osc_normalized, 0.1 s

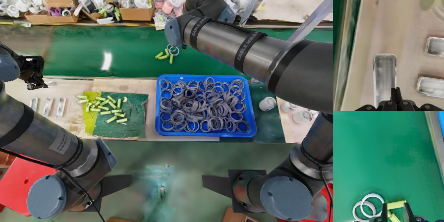R 660 -88 138, 12 5 -99, -94 33 -9, 24. L 464 610 62, 0 0 -100, -98 -18 0, 1. Camera 69 3 747, 36 0 -93, 1 -100 0

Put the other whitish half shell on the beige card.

[0.102, 0.038, -0.045, -0.021, 0.024, 0.061, 0.46, 0.000, -0.005, -0.001, 0.000, 0.000, 0.000, 1.00]
